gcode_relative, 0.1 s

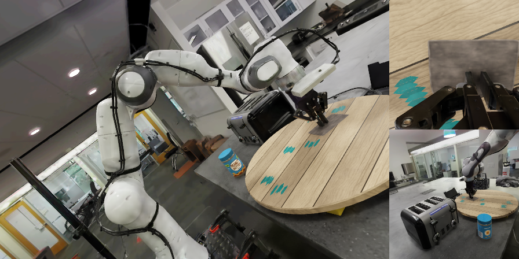R 644 -145 71, 0 -5 -100, -96 29 -1, 15. Camera 112 -680 432, 27 95 -15, 72 -30 -62

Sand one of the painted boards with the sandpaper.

G91 G1 X4.4 Y0.5 Z-0.5 A-0.2 B-0.1 C-0.2 S14.5
